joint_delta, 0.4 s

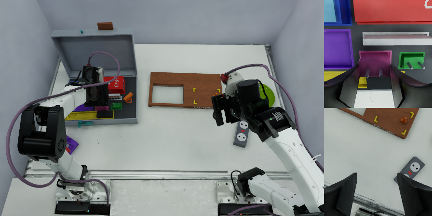R joints 23 53 57 -48 1 1, 236 -209 242, 65 26 -71, 38 -93 1, 67. L joints -5 94 56 -23 -3 -8, 356 282 79, 48 2 -88, 6 -100 1, 48. Camera -166 6 976, 49 0 -87, 1 -100 0

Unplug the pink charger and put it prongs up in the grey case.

R500500500500500500501 L494512478539488494487
